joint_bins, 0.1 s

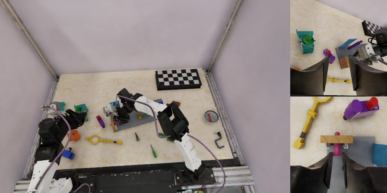R joints 42 129 101 -38 -37 -54, 322 89 60, -18 67 -72, 97 24 -2, 24. L joints 2 40 32 -7 15 -25, 291 259 234, 94 -23 -26, -8 -88 47, 49. Camera -131 -43 983, 56 -3 -83, -6 -100 0

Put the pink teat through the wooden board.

128 128 128 127 128 128 0 128 128 128 128 128 128 138
